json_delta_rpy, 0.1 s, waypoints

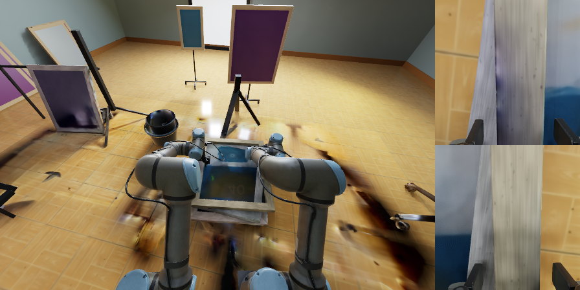R 673 -410 152, 0 0 -100, -9 -100 0, 71. L 708 54 156, 0 0 -100, -8 -100 0, 72. Camera -59 -42 1145, 70 -2 -71, -1 -100 2

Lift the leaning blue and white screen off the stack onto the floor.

{"right": {"position": {"x": -1.5, "y": 1.0, "z": -5.1}, "rotation": {"roll": 0.2, "pitch": 0.1, "yaw": 0.4}, "grip": 0.60}, "left": {"position": {"x": -0.9, "y": 0.0, "z": -5.6}, "rotation": {"roll": 0.0, "pitch": 0.1, "yaw": 0.0}, "grip": 0.60}}
